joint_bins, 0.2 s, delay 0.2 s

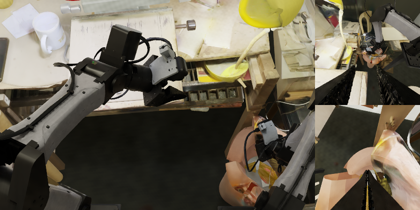R joints -32 165 53 43 -30 -49, 315 -329 -272, 52 25 -82, 40 -92 -3, 3. L joints -24 82 59 -26 44 40, 281 -24 190, 14 -83 -54, -99 -15 -3, 49. Camera -114 7 854, 46 3 -89, 2 -100 -2

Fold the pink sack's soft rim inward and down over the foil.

131 120 126 131 137 160 10 128 128 128 128 128 128 136
